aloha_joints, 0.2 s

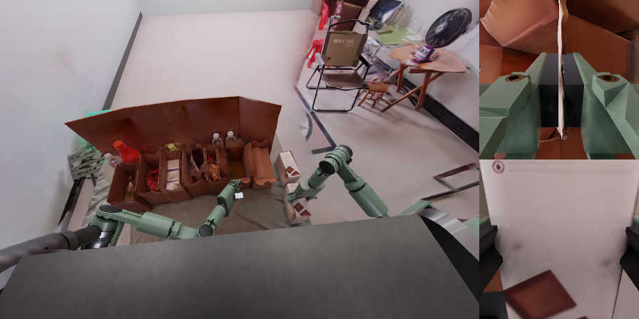R joints 102 -78 -102 -106 25 110 34, 346 -315 137, -1 0 -100, -1 -100 0, 65. L joints 60 95 8 -81 34 73 -32, 454 -29 166, 75 -40 -53, -60 -8 -79, 2. Torso joints 556. Base. Head -6 57. Camera 109 -4 926, 54 -5 -84, -10 -100 -1
[1.039, 1.650, 0.134, -1.405, 0.585, 1.271, -0.559, 0.03, 1.778, -1.368, -1.775, -1.856, 0.439, 1.913, 0.601, 0.86, 0.556, 0.000, 0.000, 0.000, -0.100, 1.001]

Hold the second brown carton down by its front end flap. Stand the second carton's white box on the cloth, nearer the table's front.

[1.036, 1.649, 0.132, -1.410, 0.584, 1.272, -0.554, 0.00, 1.772, -1.368, -1.780, -1.838, 0.431, 1.889, 0.597, 0.72, 0.556, 0.000, 0.000, 0.001, -0.099, 0.999]
